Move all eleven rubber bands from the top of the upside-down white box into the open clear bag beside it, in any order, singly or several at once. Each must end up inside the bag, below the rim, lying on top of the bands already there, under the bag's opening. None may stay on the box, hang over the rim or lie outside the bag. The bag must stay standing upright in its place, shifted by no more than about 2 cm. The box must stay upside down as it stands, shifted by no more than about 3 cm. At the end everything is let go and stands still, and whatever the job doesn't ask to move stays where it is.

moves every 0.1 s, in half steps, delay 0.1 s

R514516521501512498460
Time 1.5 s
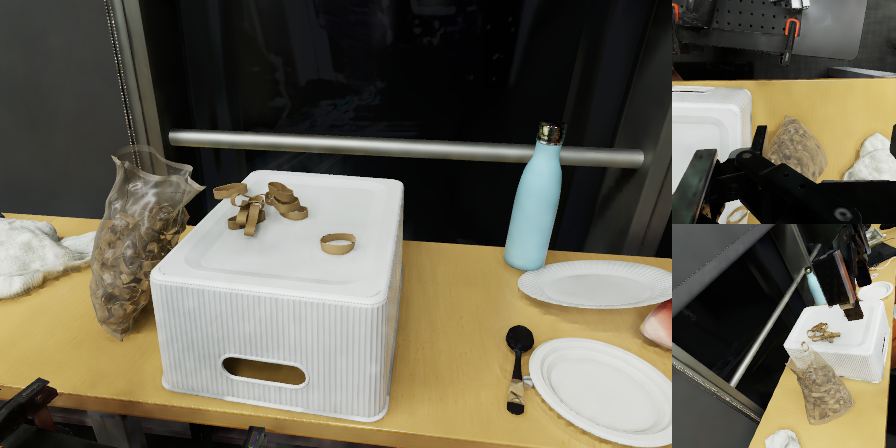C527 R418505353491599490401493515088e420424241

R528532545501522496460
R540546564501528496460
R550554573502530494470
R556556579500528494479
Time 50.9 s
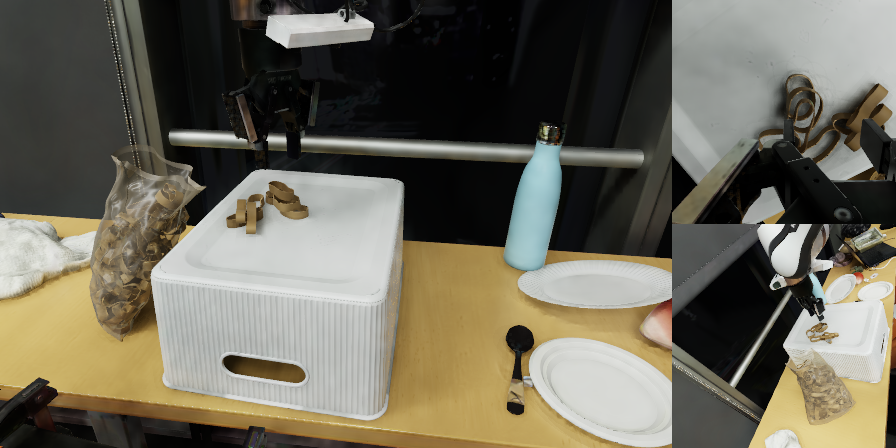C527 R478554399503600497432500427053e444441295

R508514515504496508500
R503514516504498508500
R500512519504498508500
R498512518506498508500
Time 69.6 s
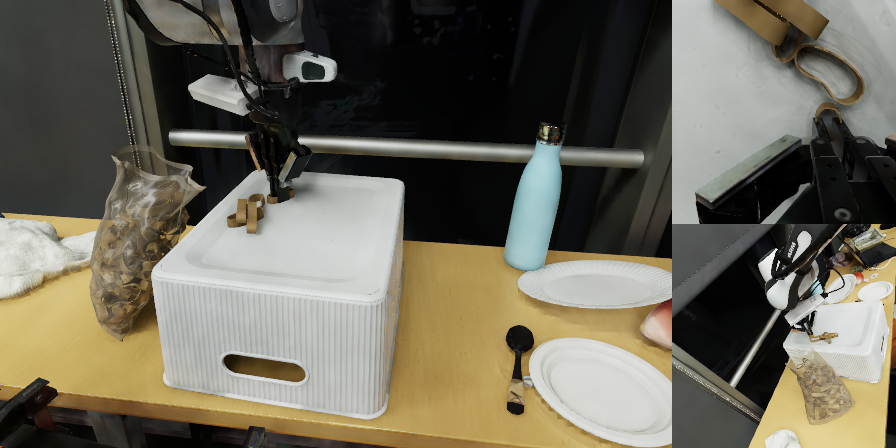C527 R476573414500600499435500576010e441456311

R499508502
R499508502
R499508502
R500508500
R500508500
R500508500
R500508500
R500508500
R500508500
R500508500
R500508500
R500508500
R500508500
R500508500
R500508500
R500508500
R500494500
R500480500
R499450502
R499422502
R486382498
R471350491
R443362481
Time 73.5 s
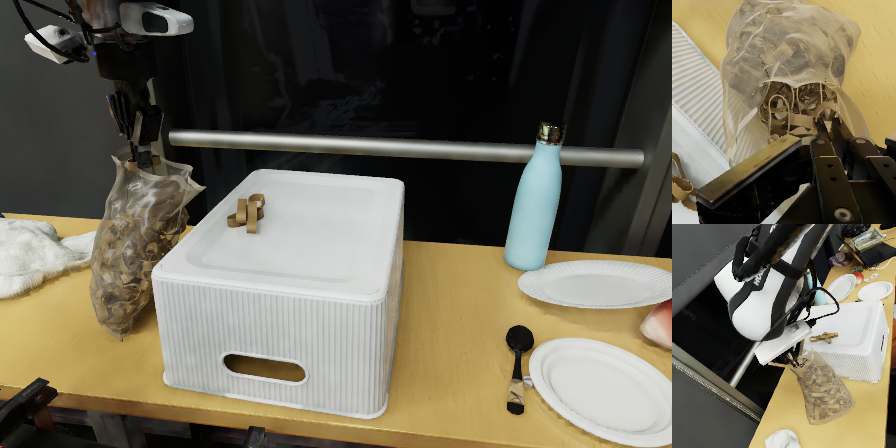C527 R426560411497600500435498576010e425444302

R500512487500502494491
R497508489498502493491
R497504489498502493491
R497502491498502493491
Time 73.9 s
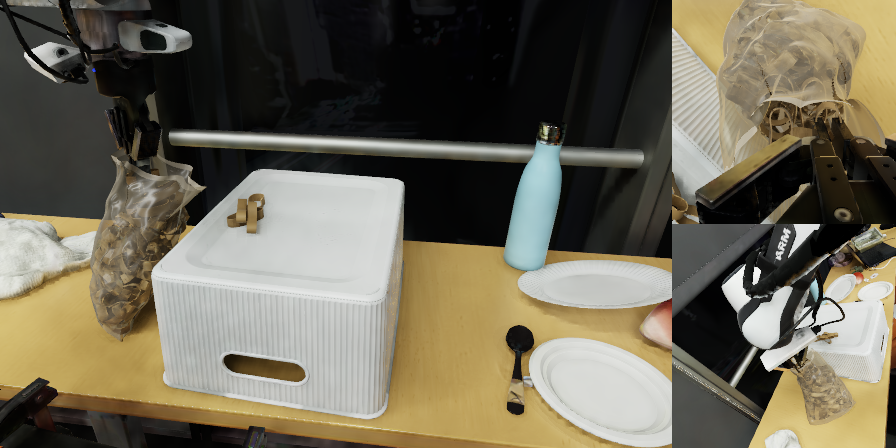C527 R425564410497600500435498576010e425444303

R501496492500502494491
R501496492500502494491
R499498491500502494491
R499498489498502493491
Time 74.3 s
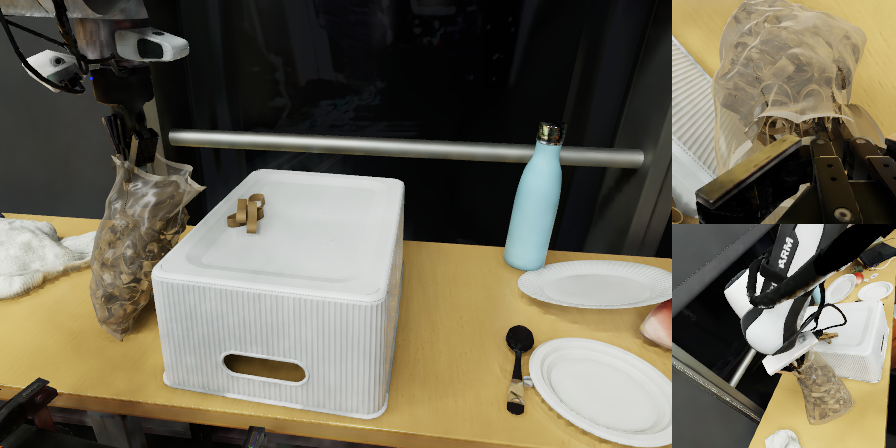C527 R424566410497600500435498576010e425445304

R501494492498502493529
R502490492498502493529
R506486494500500494529
R506484494500500494519
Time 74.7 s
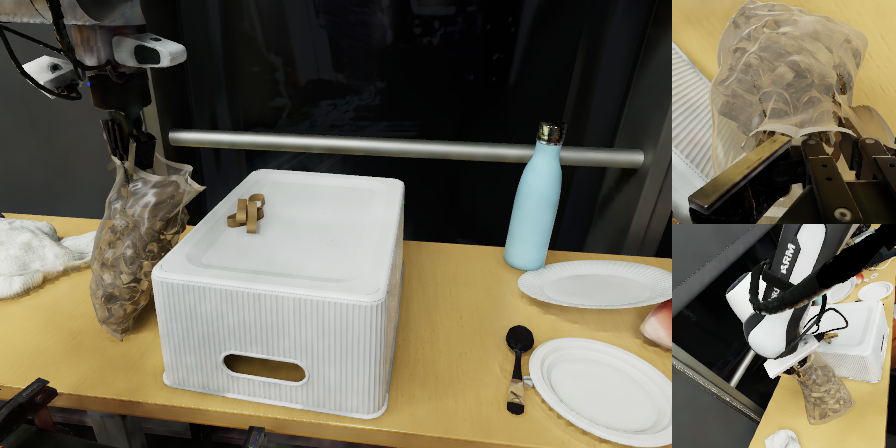C527 R423568409497600500435498576029e424445304

R506484494500500494509
R506484494498500493500
R504484493500502494500
R502484492
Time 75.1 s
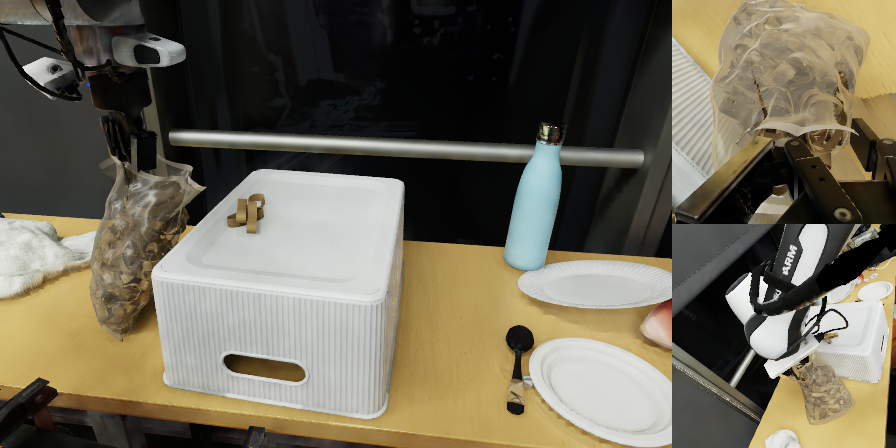C527 R424568409499600500435499576039e424445304

R502484492
R502490492
R503494490
R502500492
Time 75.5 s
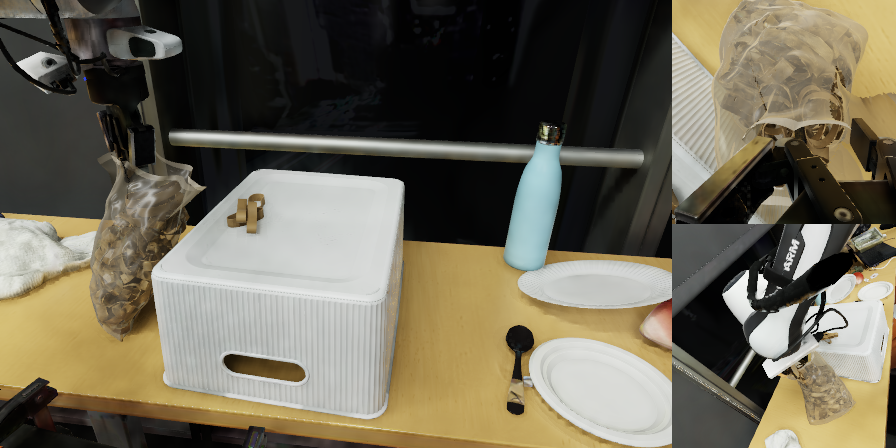C527 R424565409500600501435499576039e424444303

R502502492
R501502496
hold
hold
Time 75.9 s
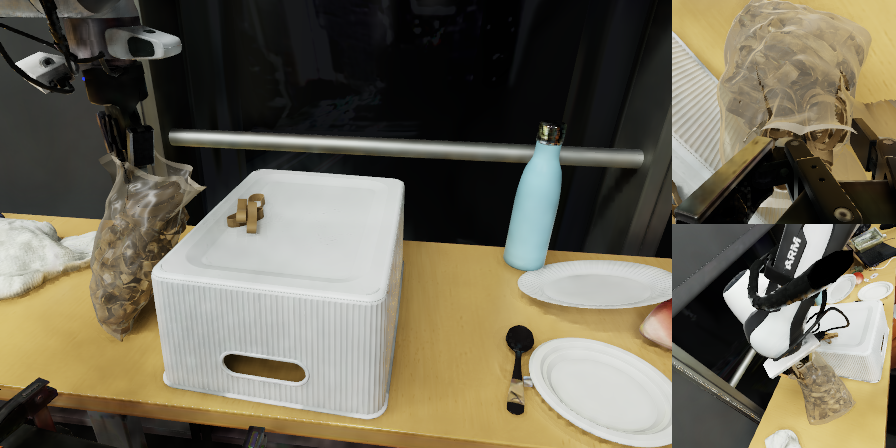C527 R424566408500600500435500576039e424444302

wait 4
R503480503
R508460502
R514428502
R520404502
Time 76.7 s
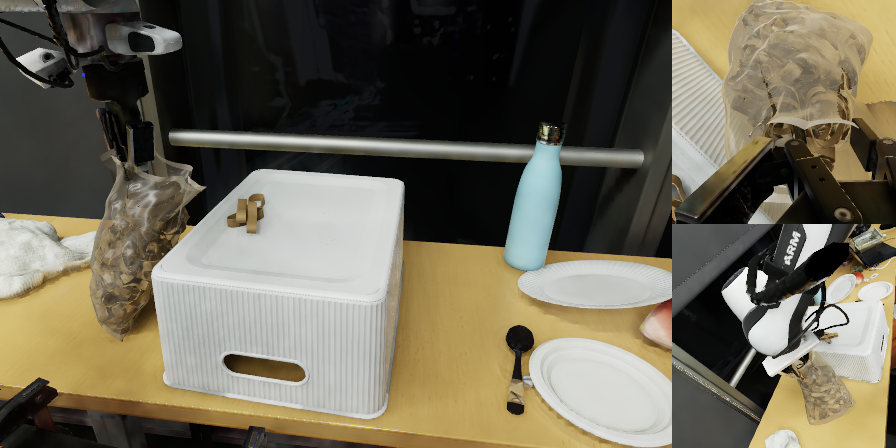C527 R425562408501600500436500577039e424442300

R542408495499488502525
R561424486499476502525
R573448482499470502523
R584478475499466502513
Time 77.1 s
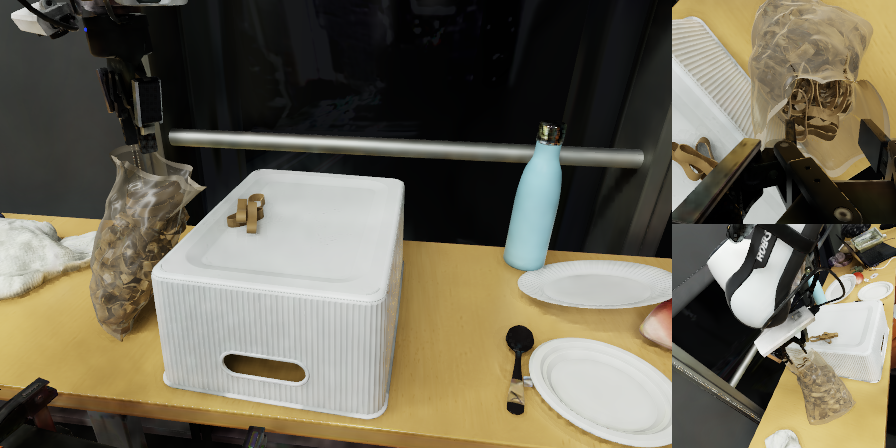C527 R432549406501600500431501572060e426438295

R586500469499464504500
R586514463499462504500
R586522463501462504500
R583526464503462503500
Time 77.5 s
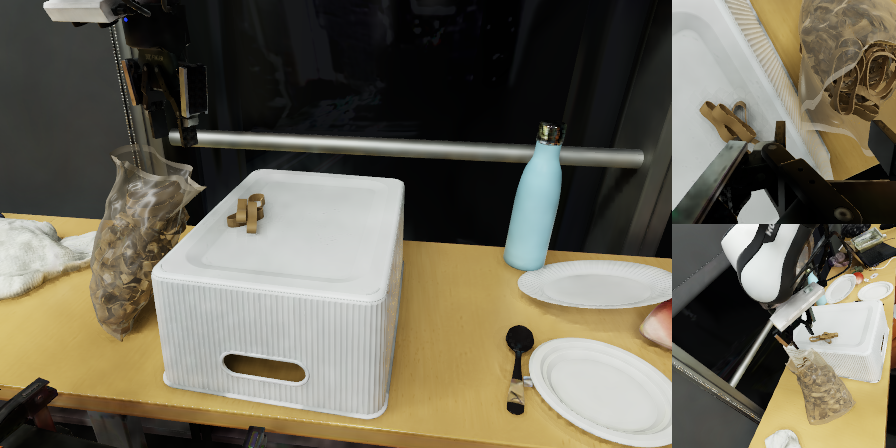C527 R446549401501600498420503560063e429437293

R577528470505464504500
R554522482505470504500
R544522489505474504500
R535522495507476504500
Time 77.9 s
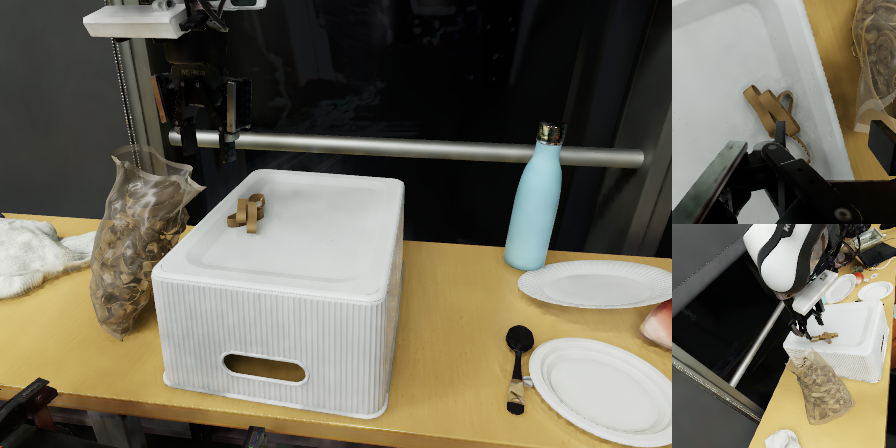C527 R457552396501600496413503548063e432436292

R532522498507478504500
R530522499507482504500
R527520502508484502500
R522520505508486502500
